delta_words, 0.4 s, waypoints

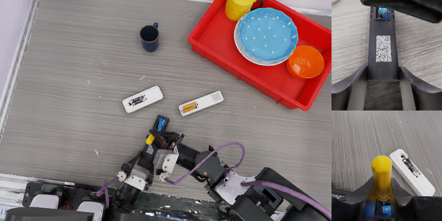R -40 674 75, -90 9 42, 33 -46 82, 15. L -57 738 14, 40 21 89, 91 0 -41, 40. Camera 756, 0 98 22, 100 0 0

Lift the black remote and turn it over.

R right 2 up 33 away 17 tipnear 18 ccw 1 tipleft 7 close 15 L right 1 tipaway 0 close 14
